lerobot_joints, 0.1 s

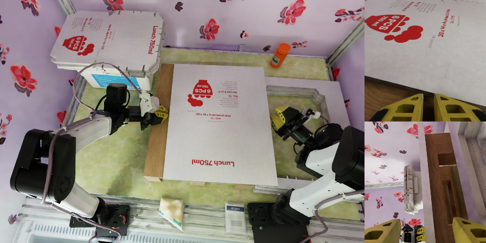R joints -32 104 18 76 -68 84, 335 -327 114, 80 60 -6, -7 -1 -100, 46. L joints -13 99 49 5 61 40, 337 76 119, 15 -93 -35, -99 -17 3, 8. Camera -6 10 803, 41 1 -91, -1 -100 -2
{"right_j1.pos": -31.6, "right_j2.pos": 103.7, "right_j3.pos": 18.0, "right_j4.pos": 76.5, "right_j5.pos": -68.3, "right_j6.pos": 83.6, "right_grip.pos": 49, "left_j1.pos": -12.7, "left_j2.pos": 99.2, "left_j3.pos": 49.4, "left_j4.pos": 5.4, "left_j5.pos": 60.6, "left_j6.pos": 39.7, "left_grip.pos": 9}

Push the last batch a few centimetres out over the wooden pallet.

{"right_j1.pos": -31.6, "right_j2.pos": 103.7, "right_j3.pos": 18.0, "right_j4.pos": 76.5, "right_j5.pos": -68.3, "right_j6.pos": 83.6, "right_grip.pos": 49, "left_j1.pos": -11.9, "left_j2.pos": 97.0, "left_j3.pos": 49.7, "left_j4.pos": 1.9, "left_j5.pos": 58.1, "left_j6.pos": 39.9, "left_grip.pos": 9}
